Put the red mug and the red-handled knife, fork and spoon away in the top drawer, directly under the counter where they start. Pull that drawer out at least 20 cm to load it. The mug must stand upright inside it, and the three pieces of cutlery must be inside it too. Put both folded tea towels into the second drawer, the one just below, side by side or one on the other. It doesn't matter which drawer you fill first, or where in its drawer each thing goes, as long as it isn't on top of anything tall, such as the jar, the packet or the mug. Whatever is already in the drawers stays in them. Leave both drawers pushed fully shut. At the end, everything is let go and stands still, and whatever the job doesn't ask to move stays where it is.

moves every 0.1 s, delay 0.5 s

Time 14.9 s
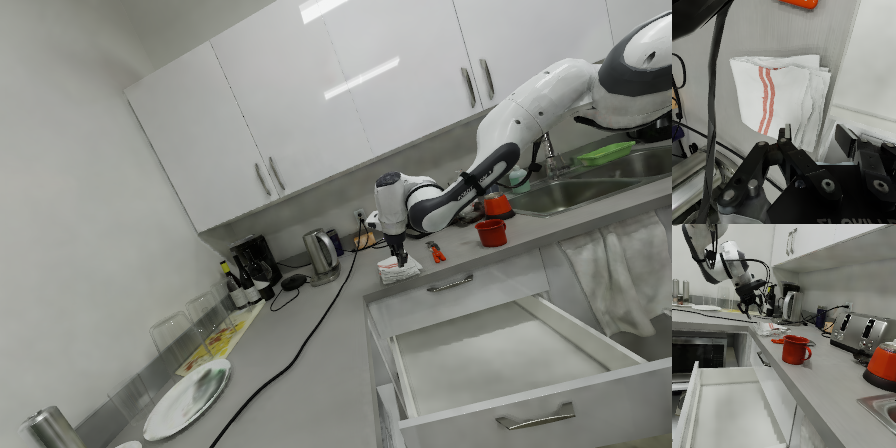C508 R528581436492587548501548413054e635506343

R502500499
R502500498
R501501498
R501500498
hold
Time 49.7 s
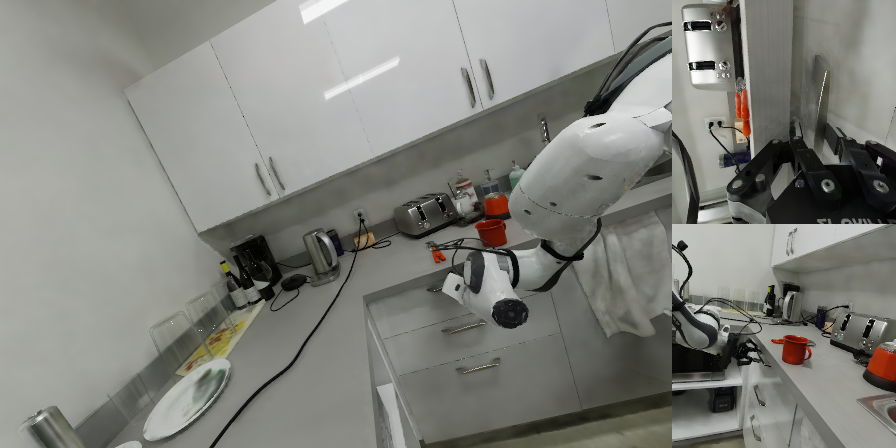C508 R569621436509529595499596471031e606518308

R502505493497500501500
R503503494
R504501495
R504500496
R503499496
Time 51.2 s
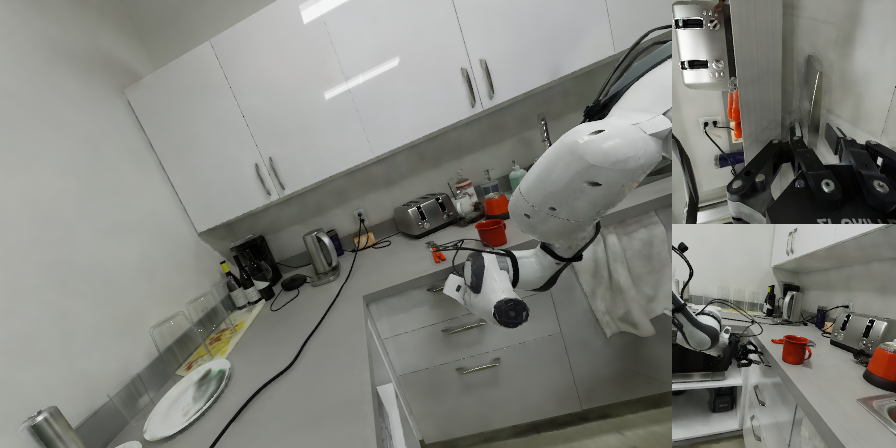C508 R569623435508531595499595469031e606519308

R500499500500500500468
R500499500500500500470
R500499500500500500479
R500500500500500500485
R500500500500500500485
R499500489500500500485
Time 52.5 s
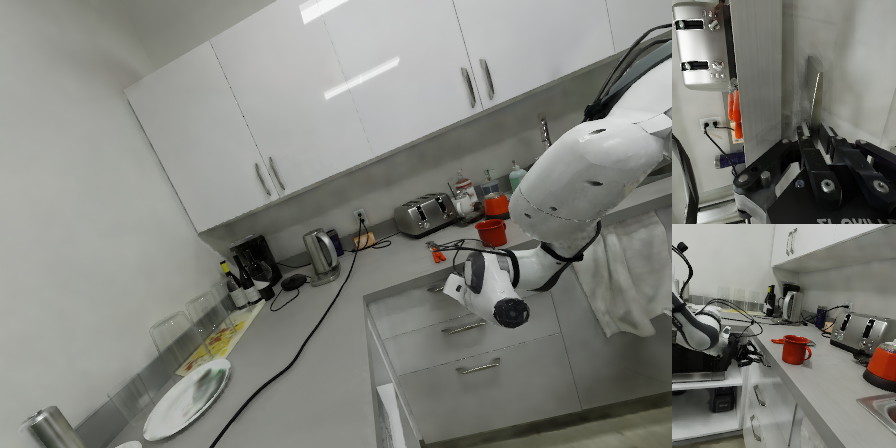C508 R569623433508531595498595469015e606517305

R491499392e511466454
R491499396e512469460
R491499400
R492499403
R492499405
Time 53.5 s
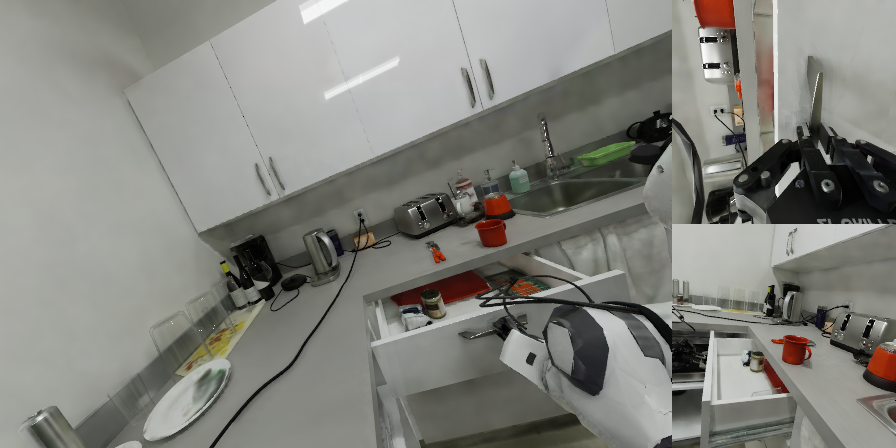C508 R564623367508530595498595470015e609501273

R498499475
R499499490
hold
R500498503
R500498503
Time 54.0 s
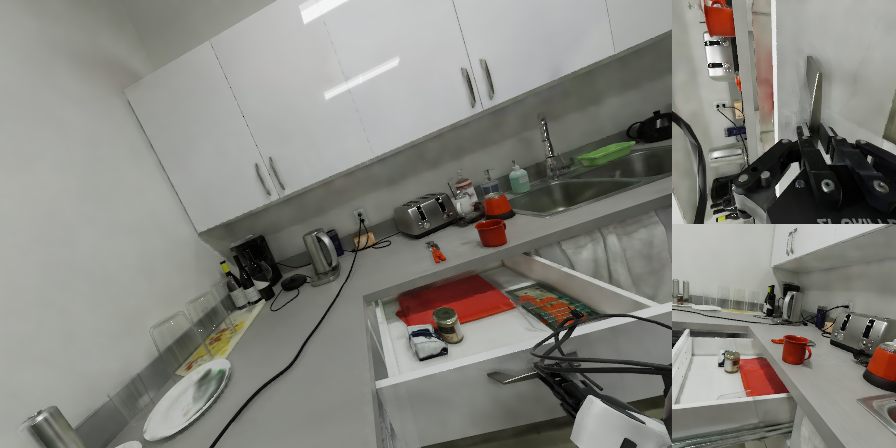C508 R561623340507531595497595469015e612498263

R500498503
R500498503
R500498503
R500498503
R500498503
R500499503
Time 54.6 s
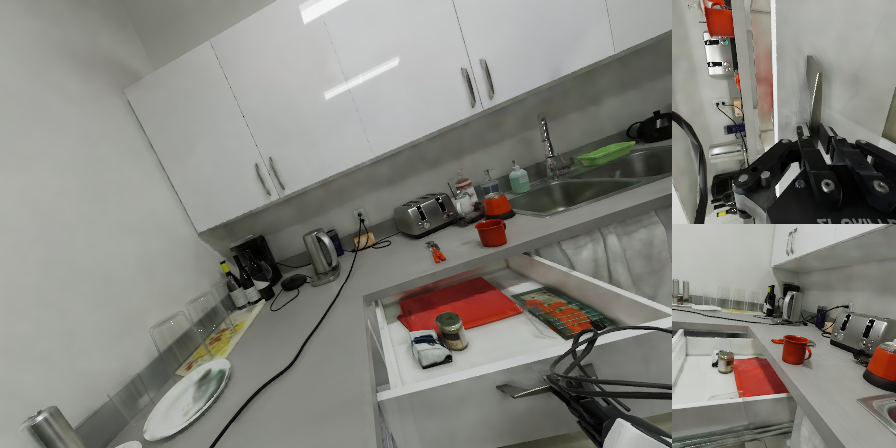C508 R561623335506531595497595469015e613497261

R500499503
R500499503
R500499503
R499495493501500500527
R498491484501500500527
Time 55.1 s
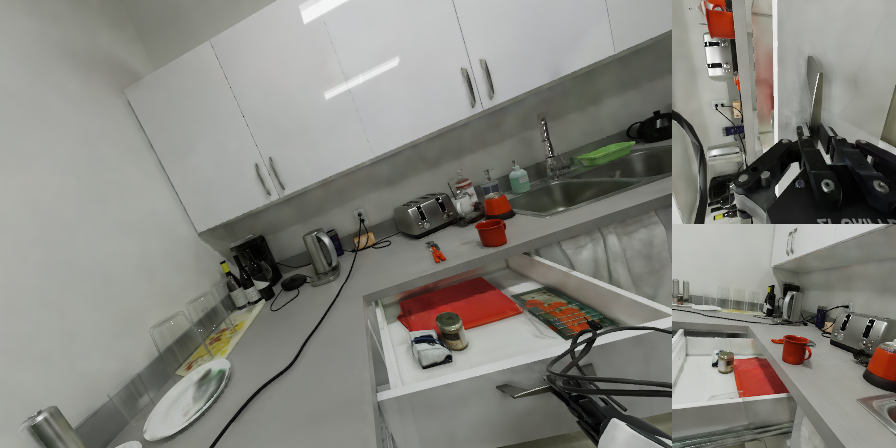C508 R561623335508532595498595468015e613497262

R498476477499501504527
R496466469495502509519
R496445474490504518511
R499426483486507524500
R505419504482511531500
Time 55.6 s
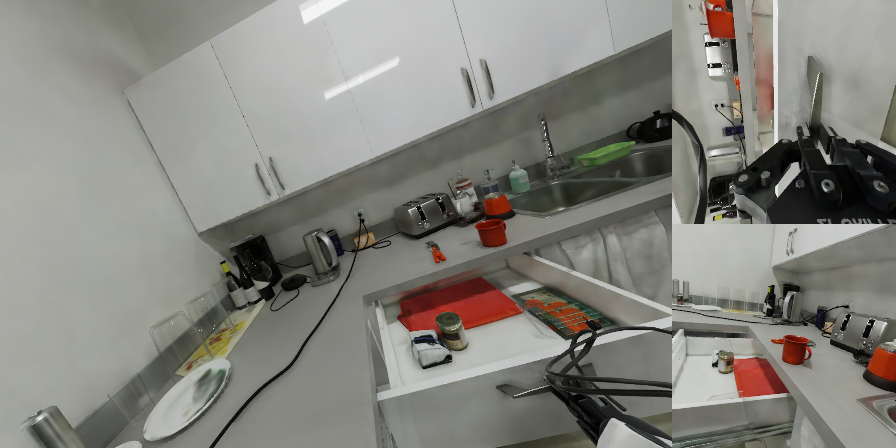C508 R561623335509531595499595469019e614496262

R511419522479514536500
R516440543476516538500
R517460557475517538500
R516482567477517536500
R512495571480516533500
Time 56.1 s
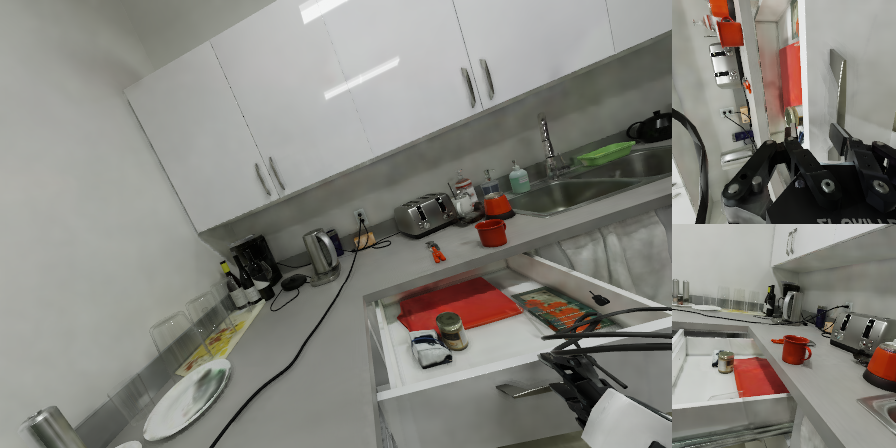C508 R558606332511535593484593467042e621486265

R507503572482516531500
R503506571483517529500
R499506571484519528500
R493504573485520527500
R488502577486519525500e484516535
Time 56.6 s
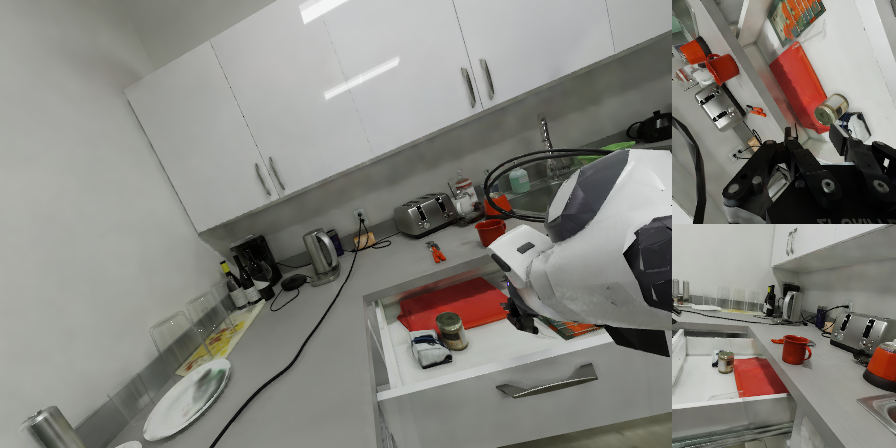C508 R564582359513562578439566458042e641465284

R486503581486519523500e478522539
R484505584487520521500
R482506586487520520500
R480506588488521519500
R480507591489522517500
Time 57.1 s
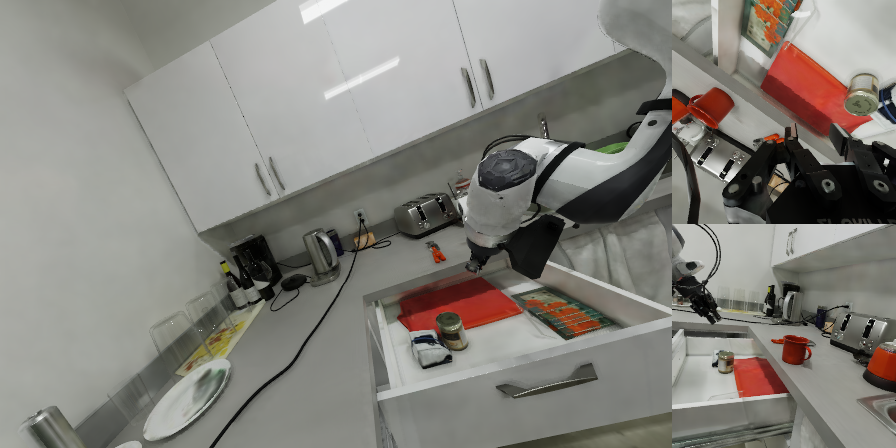C508 R572581390511580559412535469042e645465298

R482507591488523514500
R482506591488524512500
R480507582490521510500
R478508575491519509500
R477510561494515507500
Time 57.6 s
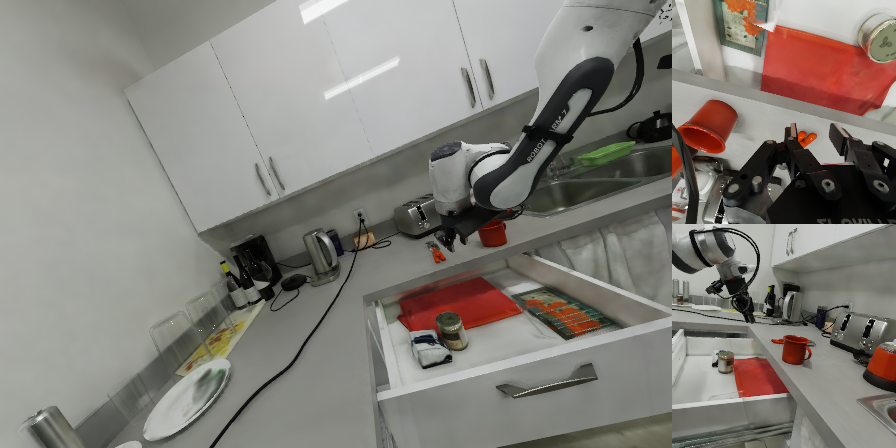C508 R576580422506592539401509494042e641473314

R476511550496512505500
R476511534499507503500
R476510521501505502500
R476509512502503502500
R478507507503503502500
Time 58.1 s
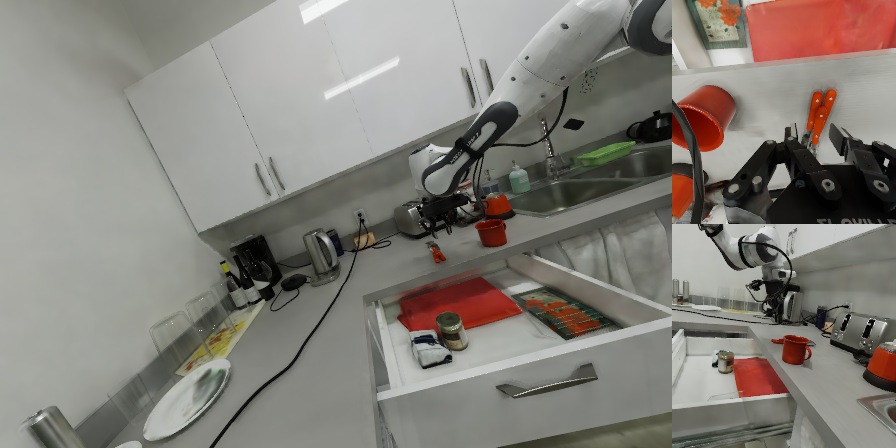C508 R579578449504598522402499522042e638489333

R481506505503503502500
R484506504503503502500
R487506503502503502500
R492505502
R495503502
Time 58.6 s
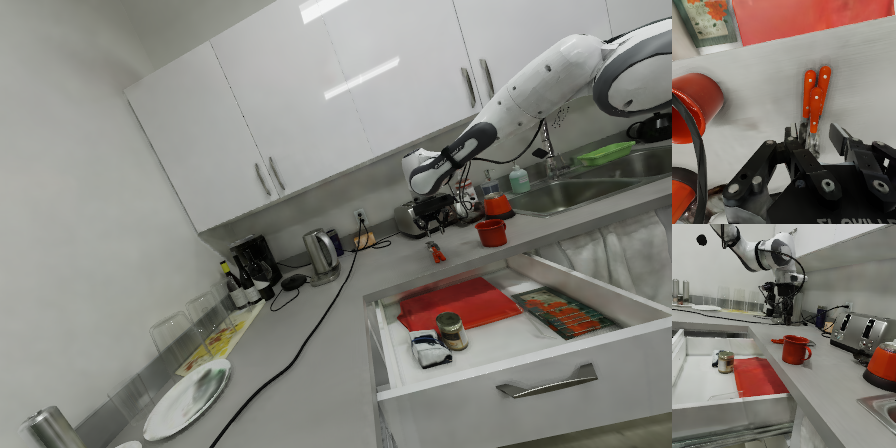C508 R577580457504598518403499526042e636502342

R498500501
R499499501
R499498501
hold
hold
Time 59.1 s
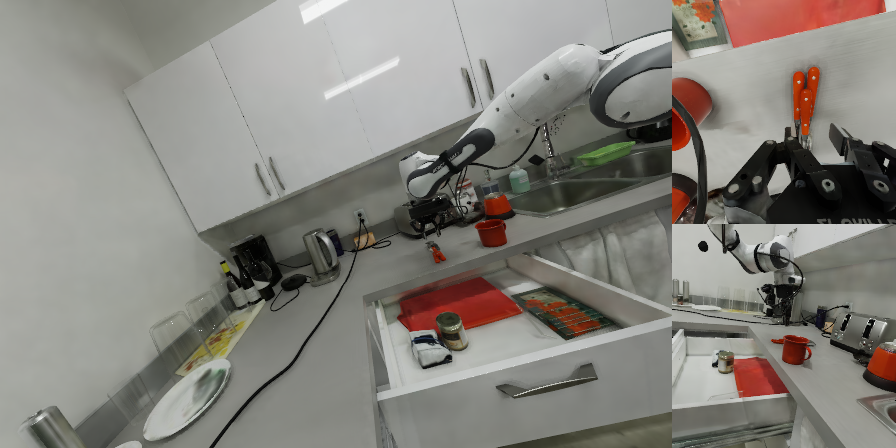C508 R573581457503598519404497529042e635505342

hold
R502500499
R502500499
R502500498
R502500498
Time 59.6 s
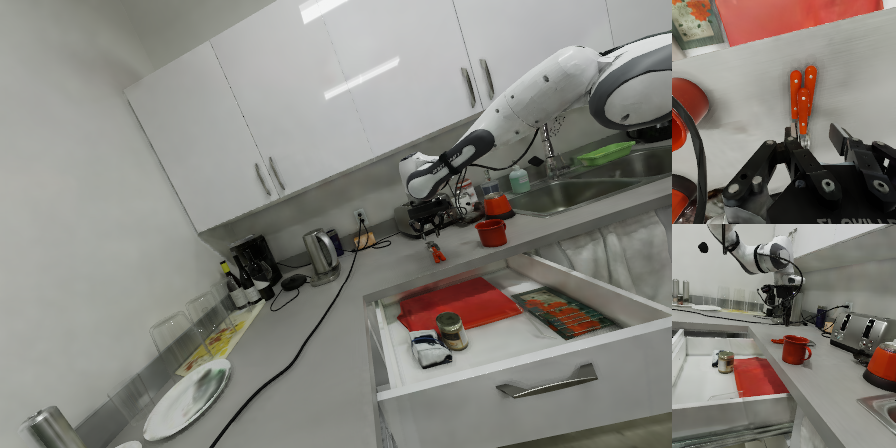C508 R573581458502598520404496529042e635505343

R503510500500498499500
R504519501500496499500
R505531503500493499500
R505540505500490499500
R504540506500491499500
R502537506500493500500
R501527506499495500500
R499520505499496501500
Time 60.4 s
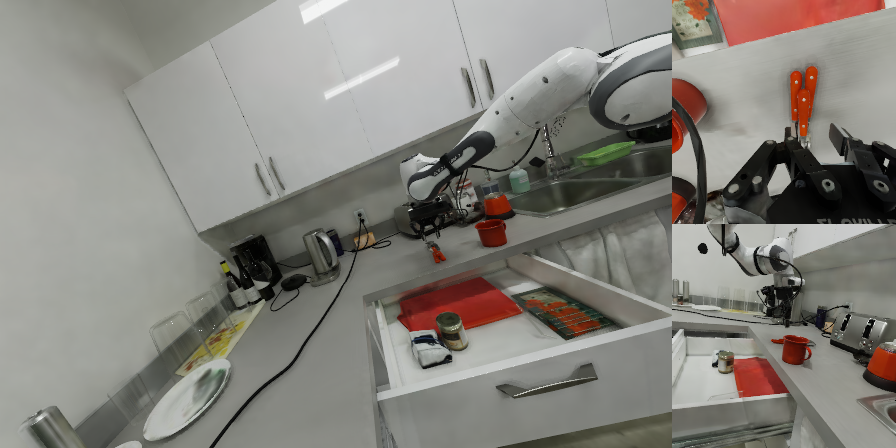C508 R573584458502598521404496528042e635506343

R498511505499496501500
R497505505500496502500
R497502505500496502500
R497501504499496502500
R498502503499497501500
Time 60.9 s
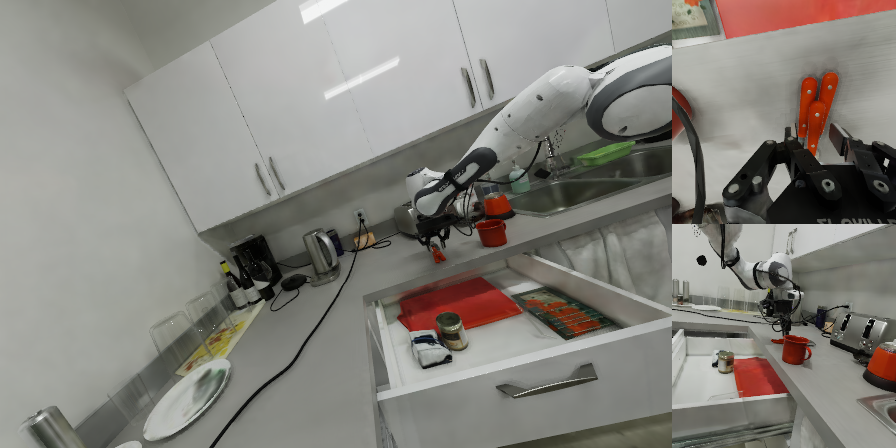C508 R575597459503598521403498523042e634509344

R498502503499497501500
R498501503499497501500
R498501503
R498501503
R499501501
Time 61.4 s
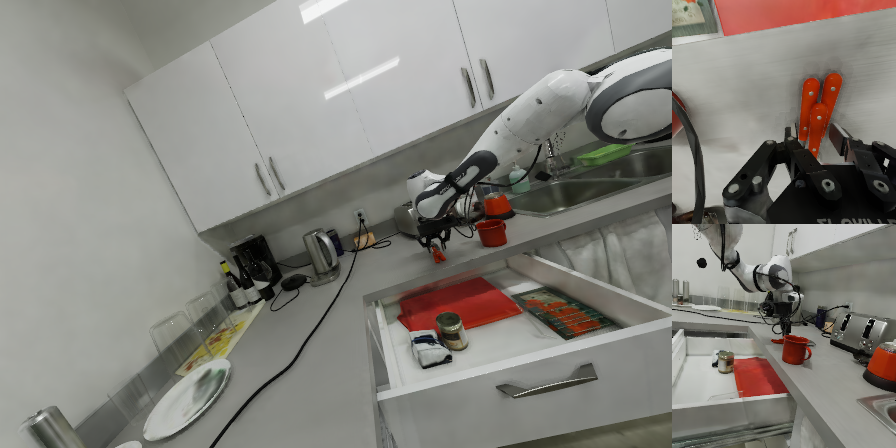C508 R575598459503598522403498522042e634510344

hold
hold
R500499498
R501499498
R501499498
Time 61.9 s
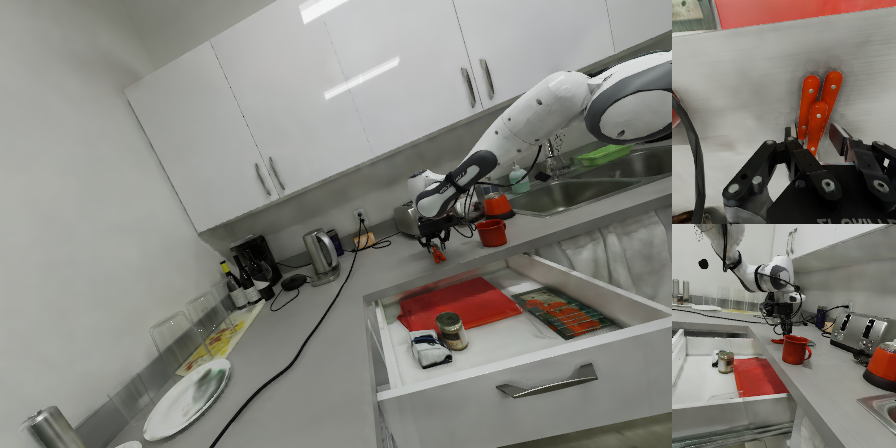C508 R574598460501598521402497519042e635511345

R502499498
R501499499
R501500499
hold
hold
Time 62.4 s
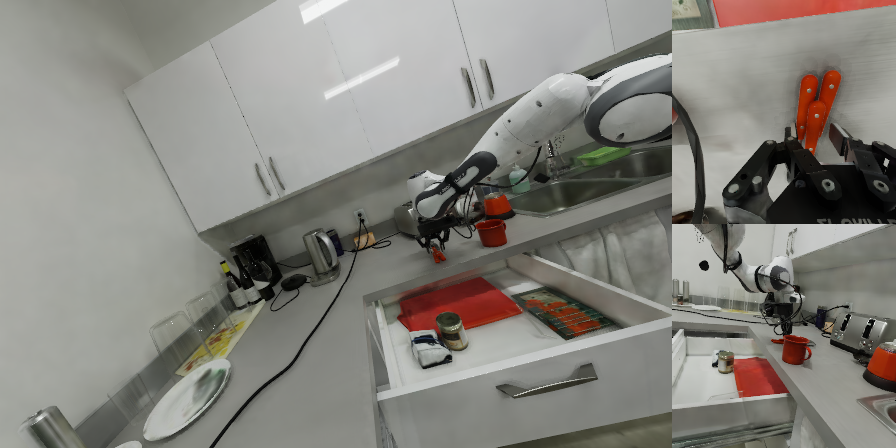C508 R574599460501598521402497519042e635512345

R501499500500501500460
R501499500500501500460
R501499500500501500460
R501499500500501500469
R501499500500501500478
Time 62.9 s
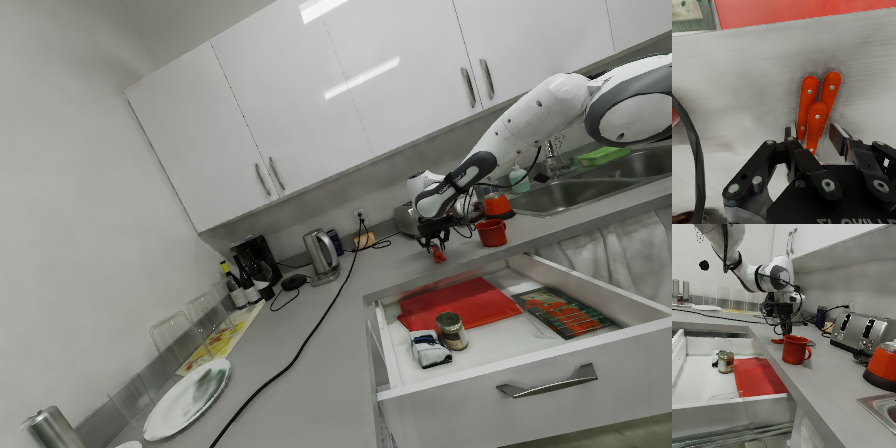C508 R574599460501598520402497519042e635512345

R501499500500501500484
R501499500500501500484
R501489498500501500484
R500479497
R502468484
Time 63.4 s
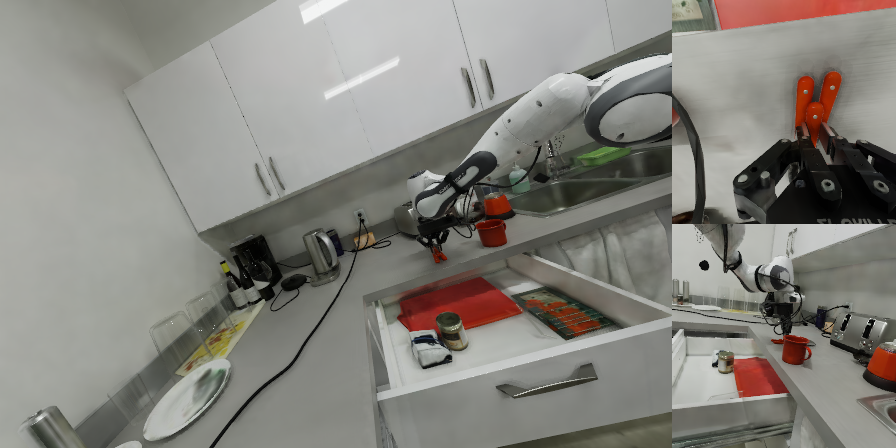C508 R574599460501598520402497519016e635512345

R504460472
R508468445500502499490
R513479423499502498490
R517490404500502497490
R523499393500502497490
R531507384499502497490
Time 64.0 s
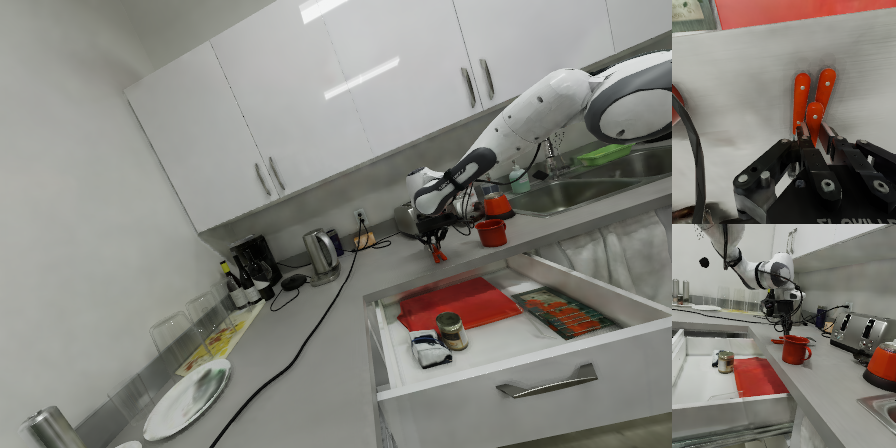C508 R573593459500598521402496519016e635507342

R538516378498502496490
R543521376498502496490
R540518378499501497490
R532512388
R525508397501500501490
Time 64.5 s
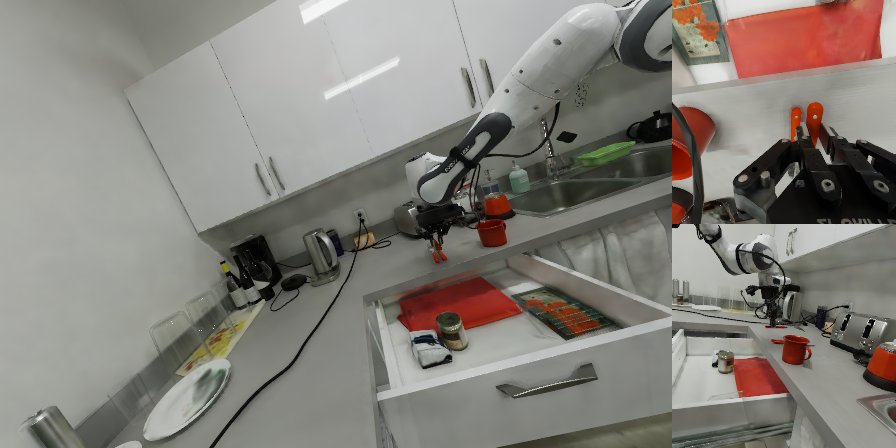C508 R570583436501598522403496522016e637486328

R520521419
R516537438502499503490
R512560465503499503490
R509578484503499502490
R505589499503498501490
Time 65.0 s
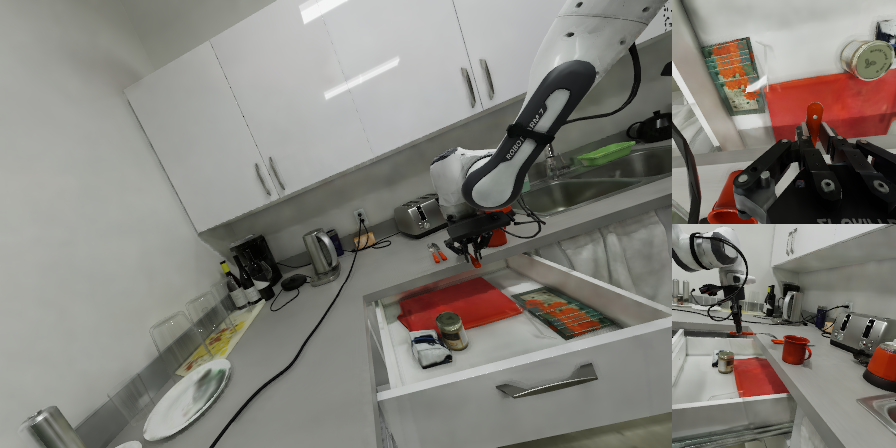C508 R580591397508598518403503526016e643469311

R500596507503498501490
R496590511502499502490
R492582513
R489564513501499503490
R487549511501499503490
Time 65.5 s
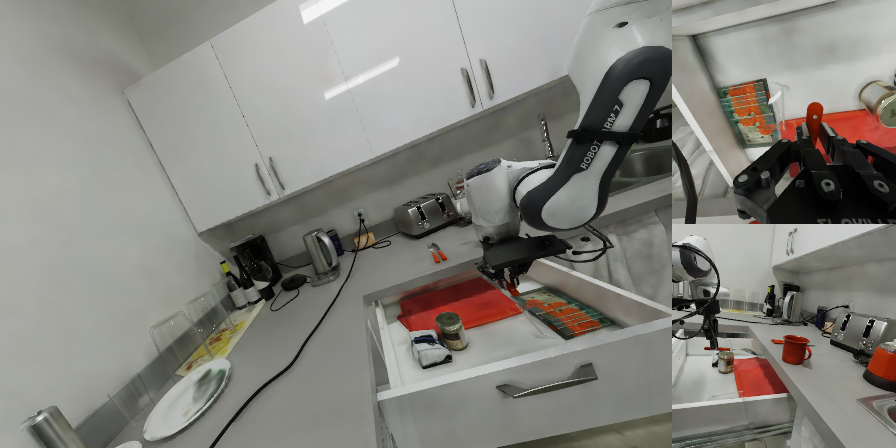C508 R585607382507598518404502527016e644468308

R486536507501498503490
R486529503501498504490
R487519500501499504490
R489512499501499504490
R490507498500499504490
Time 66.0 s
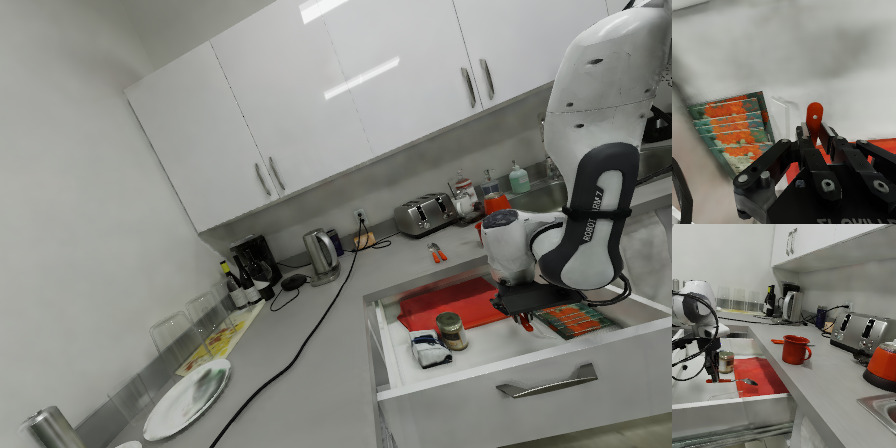C508 R588636384509598519404504527016e628484317

R491505497500499503490
R491505496500499503490
R492505496500499503490
R493504497500499503490
R496503498
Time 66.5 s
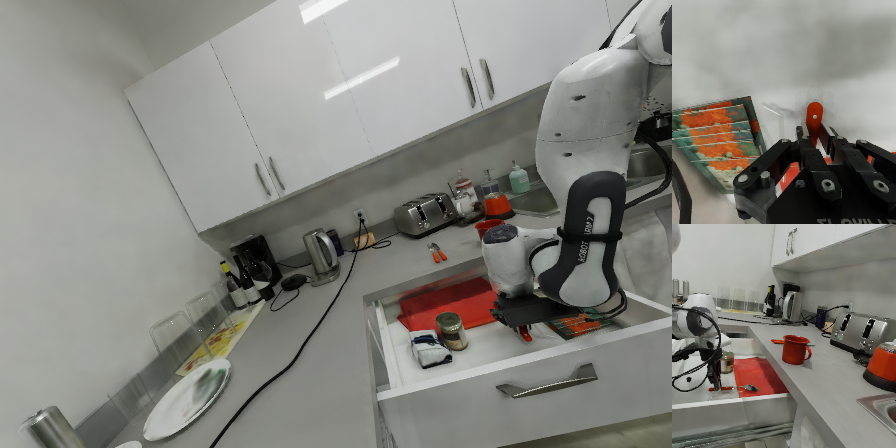C508 R587644387509598520404503526016e624491320

R499502499
hold
hold
hold
hold
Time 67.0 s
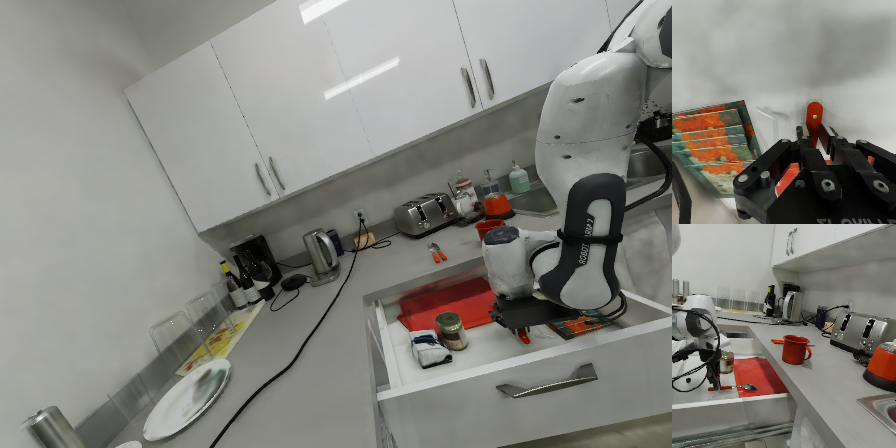C508 R585645386506598520403501526016e624492321

R500490498500500500534
R500481498500500500534
R500458497500500500534
R501435497500499500527
R504413496500499499518
R509399493500498497510
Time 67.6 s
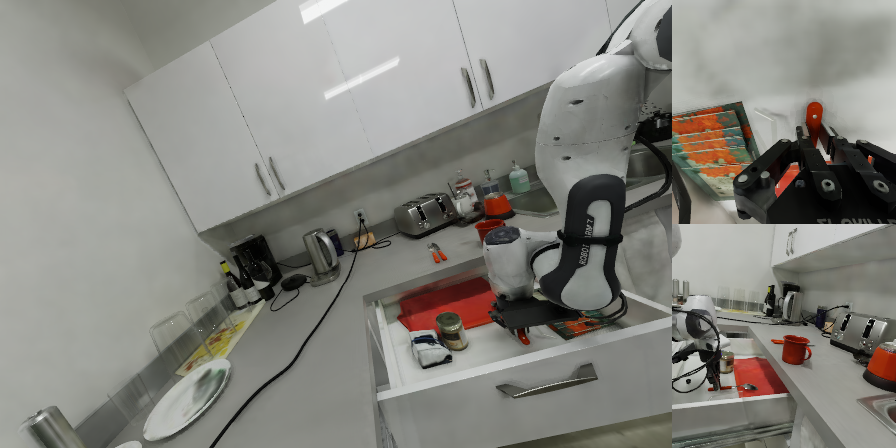C508 R585645386506598520403500526016e625491321

R512392495500498496500
R514392496500497496500
R514401510500497496500
R513409524501496496500
R510429545501496496500
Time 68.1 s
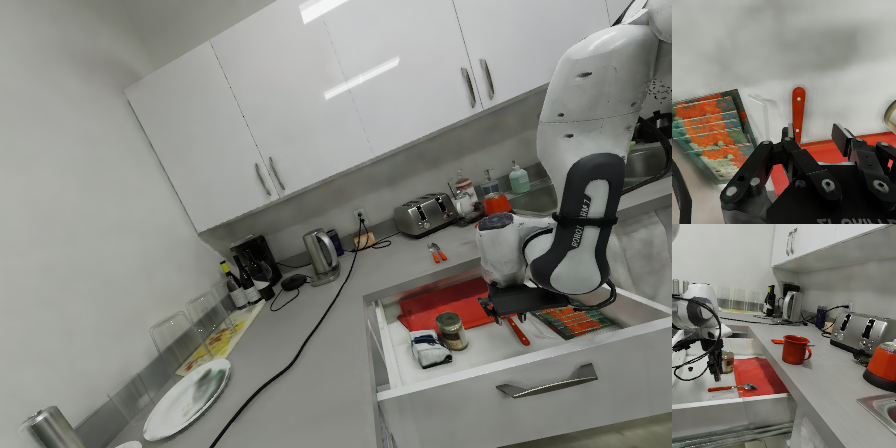C508 R581632388503598521404497526049e629485318

R505445563502496495500
R500466578501497495500
R495482586501497495500
R490494591501497496500
R485501593500497496500
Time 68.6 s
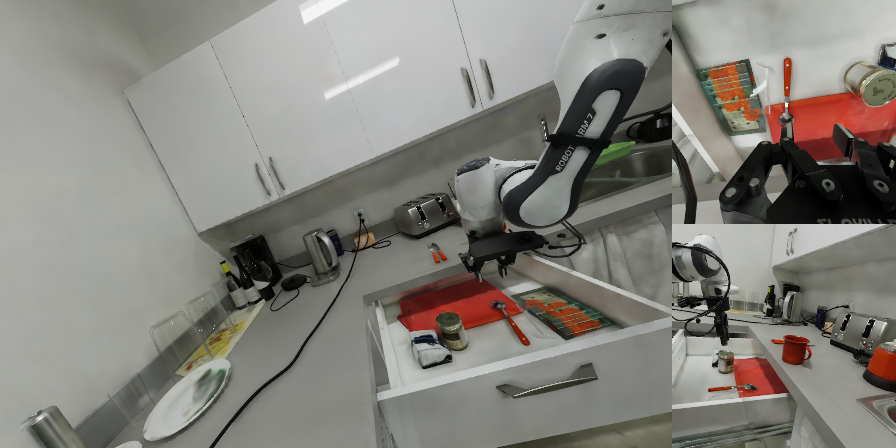C508 R580595395502597522403496525050e644469311

R483504591500497496500
R481502591500497496500
R481500582500497496500
R482498573500497497500
R484498556500497497500
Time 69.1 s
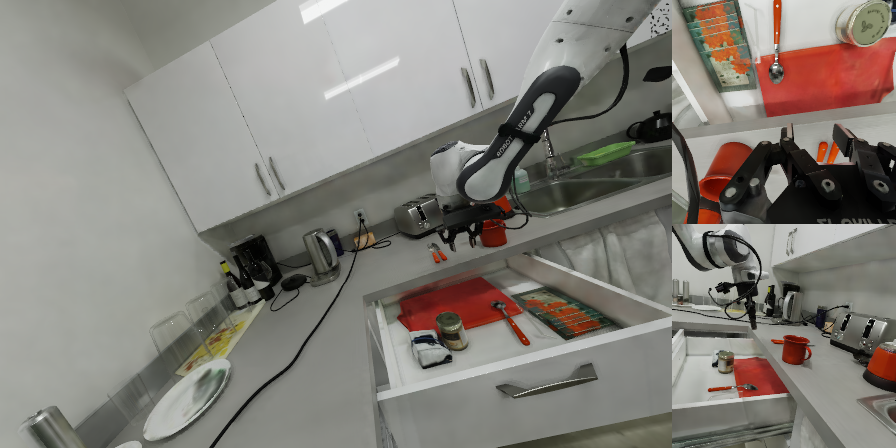C508 R580585421503597526403497522050e643473318

R486497544500497497500
R489496527499498497500
R492495515499498498500
R494494506
R496493502
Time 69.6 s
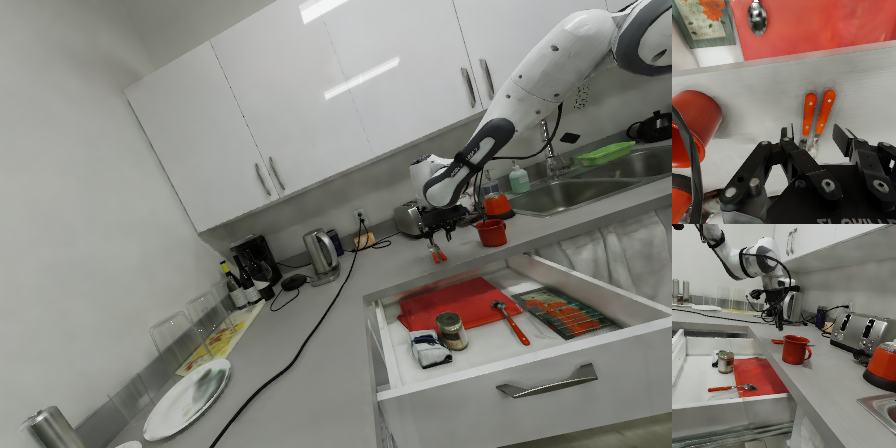C508 R576586450504596527402498521050e636492334

R498492499499498498500
R500492499498498498500
R501493499
R501496499
hold
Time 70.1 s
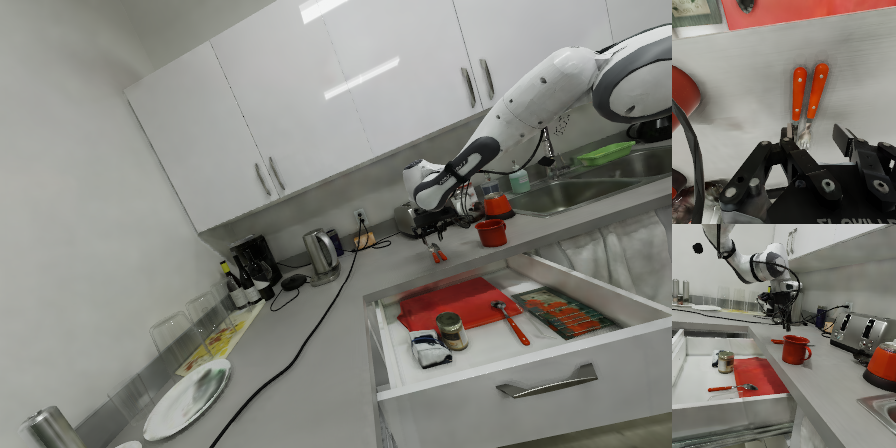C508 R573587459504596528402498520050e634503341

R501502500
R501503500
hold
hold
hold
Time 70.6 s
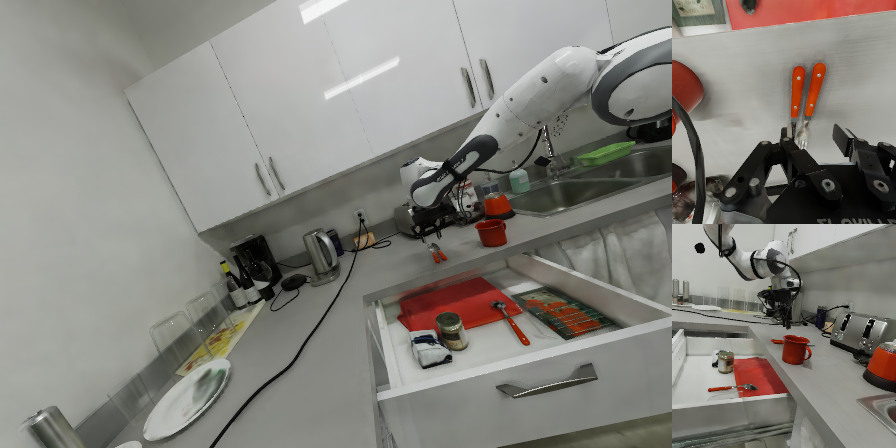C508 R573584459505596526402500519050e634504341

R500498500
hold
hold
hold
R502508501501502500514
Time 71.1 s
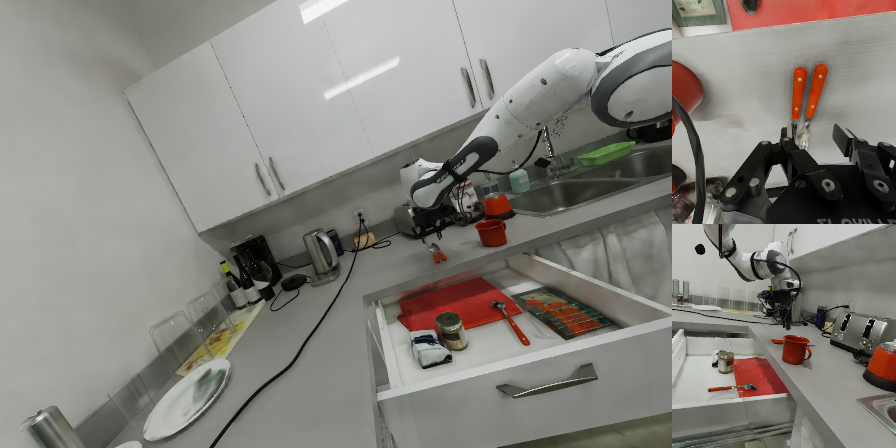C508 R573585459505596526402500518050e634505341

R503518502501503500514
R504530503501505500512
R505540505501507500500
R503540506502507501500
R501535508503506501500
R499525508503504501500
R498517508503503501500
R498509508503503501500
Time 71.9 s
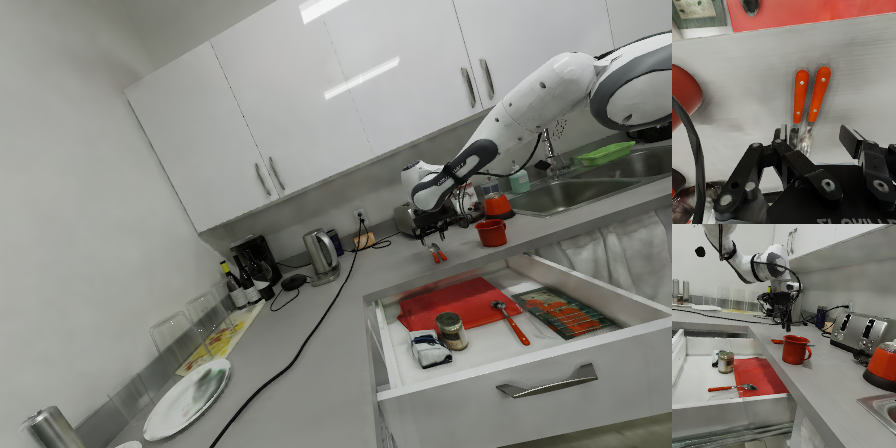C508 R574589458506597525402501519064e634506342

R497504507503503502500
R497501506503503502500
R497501506503503501500
R498501505503503501500
R498501505503503501500
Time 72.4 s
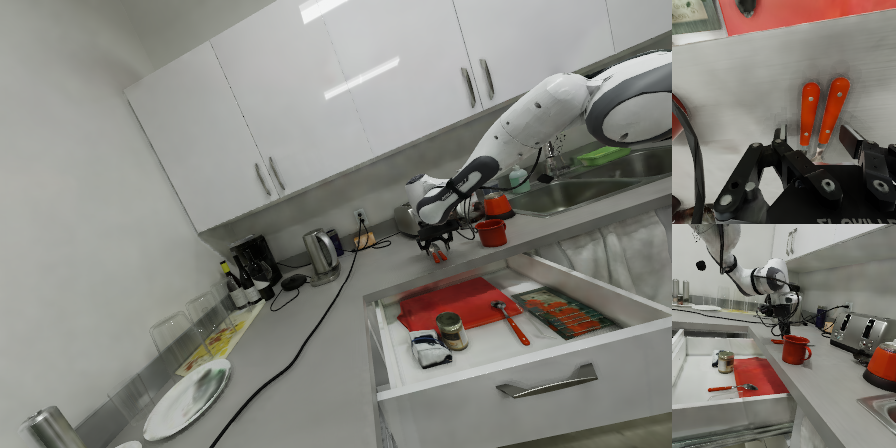C508 R575601459508597524403502522064e633511343

R498502504503502501500
R499502503
hold
hold
hold
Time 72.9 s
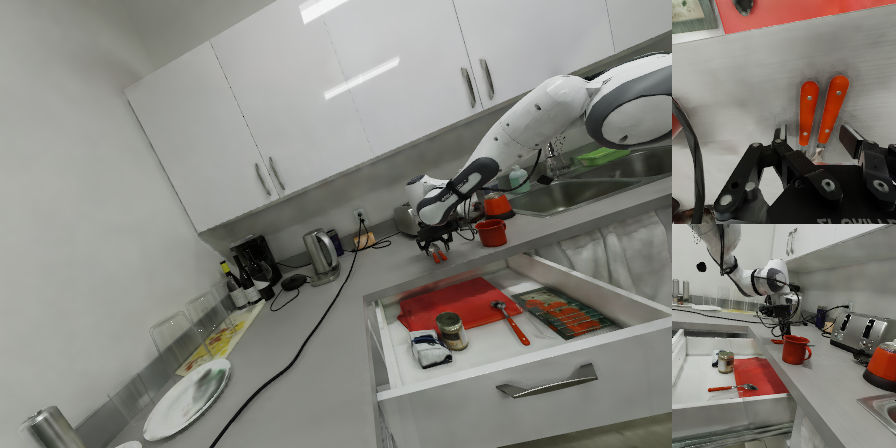C508 R575601460507597525403501523064e633512344

hold
hold
hold
hold
R502500499
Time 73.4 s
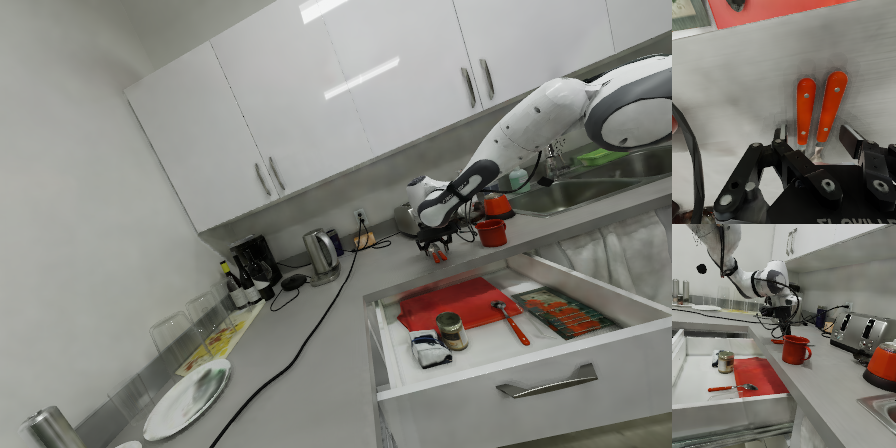C508 R575602461506596527403499525064e632513344

R502500499
R502500499
R502500499499500499460
R501499499499500499460
R501499499500500499460
R501499499500500499460
R501499499499500500460
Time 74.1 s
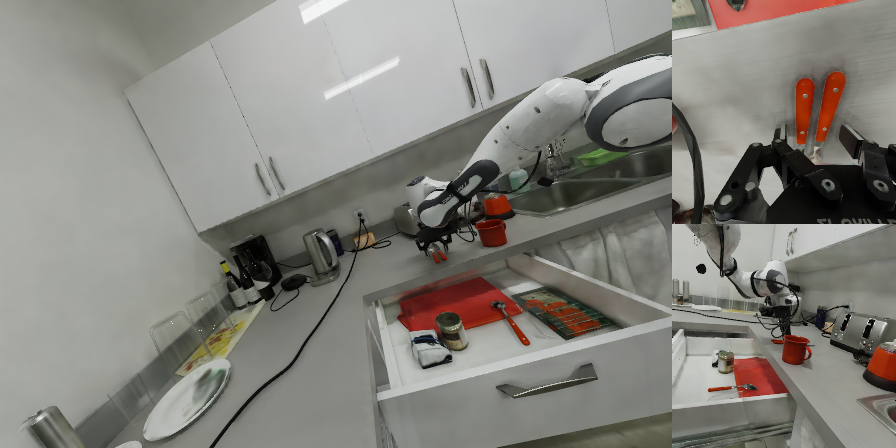C508 R574602461507596527403500525064e632513344

R501499499499500500464
R501499498499500500469
R501499498499500500469
R501499498499500500469
R501499498
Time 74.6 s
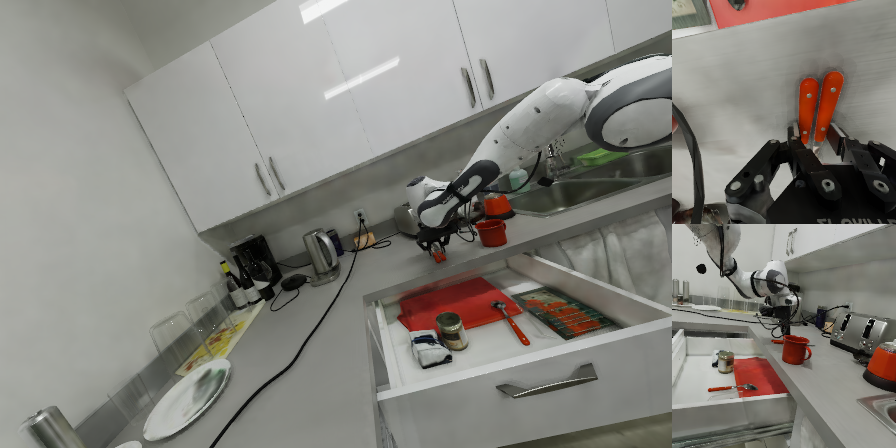C508 R575602461507596527403500525031e632513344

R501499498
R501499498
R501499499
R500500499
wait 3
R499490499
R499480497
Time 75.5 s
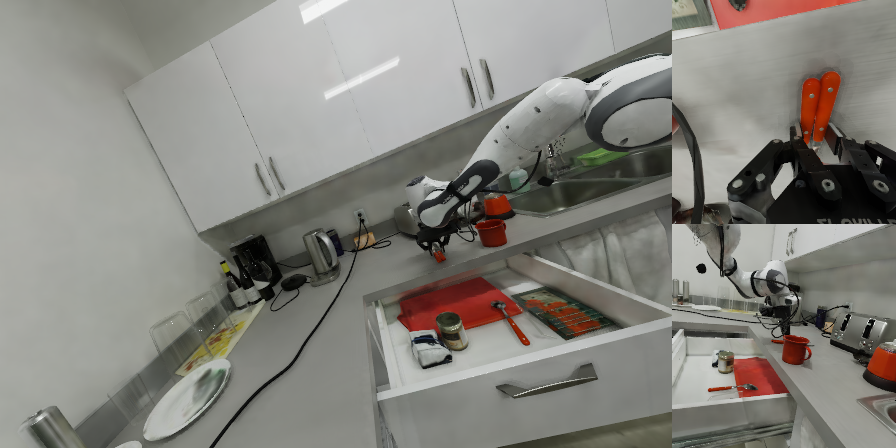C508 R575601461507596527403500525030e632513344

R498468486
R497460474
R497468448
R498478426
R499488409
R502494401
R506497398
